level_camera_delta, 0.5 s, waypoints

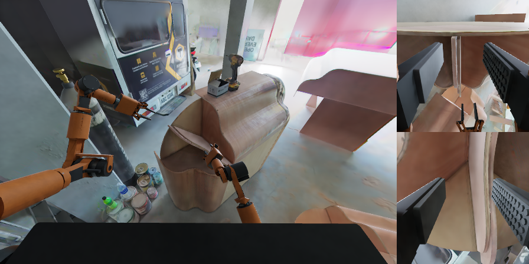R 68 630 532, -8 53 85, -61 65 -46, 46. L -278 469 655, 56 71 43, 56 -70 43, 41. Base. Camera 737, 1 68 74, 100 -1 0

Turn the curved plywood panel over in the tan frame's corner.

done
